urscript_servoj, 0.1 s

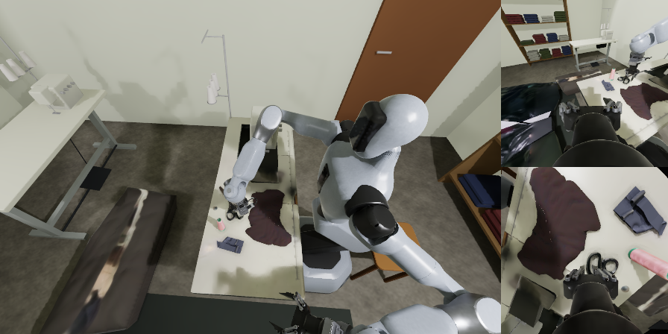R joints -138 -88 80 77 36 -30 -65, 464 -10 71, -3 -18 -98, 85 52 -12, 24. L joints 134 -53 -110 -123 -51 34 49, 294 448 286, 74 -30 -60, -37 -93 1, 90. Camera 378 507 1152, 4 -60 -80, -100 -7 0
servoj([-2.4163, -1.5442, 1.3934, 1.3438, 0.6299, -0.5198, -1.1346]) # right
rq_move(186) # right
servoj([2.3301, -0.9179, -1.9226, -2.1550, -0.8896, 0.5992, 0.8620]) # left
rq_move(0) # left

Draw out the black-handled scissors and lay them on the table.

servoj([-2.3334, -1.5101, 1.4157, 1.3955, 0.6411, -0.5183, -1.1850]) # right
rq_move(85) # right
